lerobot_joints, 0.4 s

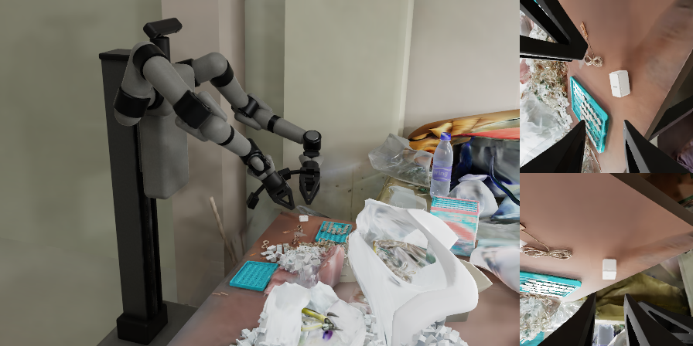R joints -67 25 -99 -100 -83 -7 -38, 396 57 59, 49 30 -82, -51 86 0, 22. L joints -16 46 -24 -90 -69 -60 -6, 436 126 59, 19 -79 -58, -15 56 -82, 30. Camera 927 -1648 819, -33 88 -34, 94 35 0
{"right_j1.pos": -66.6, "right_j2.pos": 25.0, "right_j3.pos": -99.2, "right_j4.pos": -99.6, "right_j5.pos": -83.3, "right_j6.pos": -7.4, "right_j7.pos": -38.4, "right_grip.pos": 25, "left_j1.pos": -15.9, "left_j2.pos": 46.2, "left_j3.pos": -24.0, "left_j4.pos": -90.3, "left_j5.pos": -69.0, "left_j6.pos": -60.0, "left_j7.pos": -6.1, "left_grip.pos": 34}

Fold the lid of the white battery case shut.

{"done": true}
